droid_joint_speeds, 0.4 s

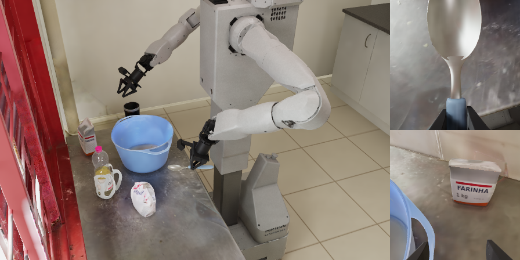R joints 22 -69 10 122 -64 -19 -15, 484 -315 290, 77 28 -58, 34 -94 -1, 44. L joints 35 88 -84 -134 90 23 -36, 313 296 226, 38 -14 -92, -30 -95 2, 15. Torso joints -148. Base. Head 0 61. Camera 755 1528 1307, -28 -77 -56, -94 34 0

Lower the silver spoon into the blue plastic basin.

[0.00, 0.00, 0.00, 0.00, 0.00, 0.00, 0.00, 0.51, 0.25, -0.16, 0.22, -0.22, 0.17, 0.59, -0.09, 1.00, 0.000, 0.000, 0.000, 0.000, 0.00, 0.00]
